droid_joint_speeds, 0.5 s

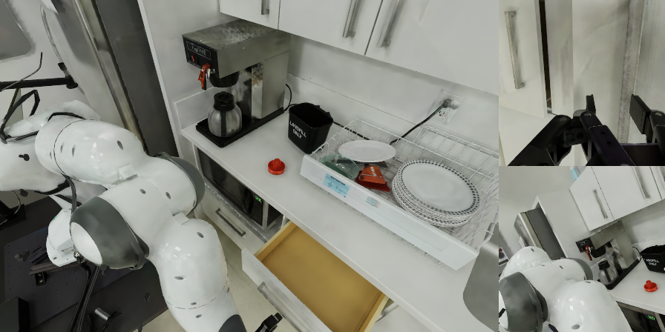R joints -64 74 -16 -94 101 105 -75, 295 -486 -120, 88 12 -45, 45 6 89, 38. Camera 115 -597 754, 42 57 -71, 81 -59 0

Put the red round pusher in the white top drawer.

[-0.01, 0.00, 0.01, 0.00, -0.01, 0.01, 0.00, 0.55]
